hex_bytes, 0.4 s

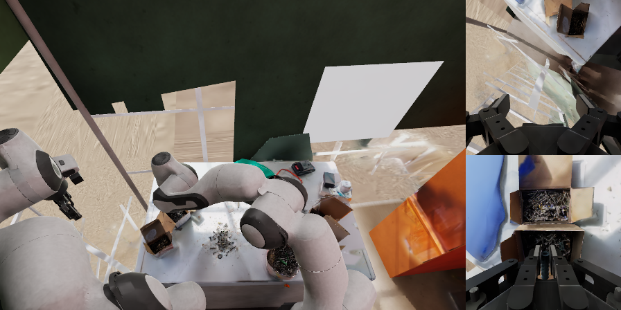R -241 1016 544, 0 100 0, 72 0 -69, 11. L -501 731 373, 0 100 0, 66 0 -75, 85. Camera 1120, 1 77 63, 100 -2 0

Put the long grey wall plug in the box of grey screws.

8017FF9378088017FBFFF800800800800800800004
